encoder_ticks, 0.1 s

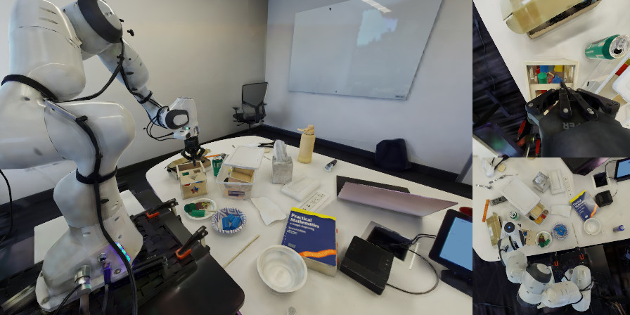R joints 73 41 -34 -120 44 148 118, 461 327 157, 1 2 -100, 92 -40 0, 0. Camera 0 -485 631, 62 65 -44, 72 -70 -2
2874,2515,1657,681,2550,3734,3395,0

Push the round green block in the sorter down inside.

2864,2490,1654,619,2555,3759,3357,0
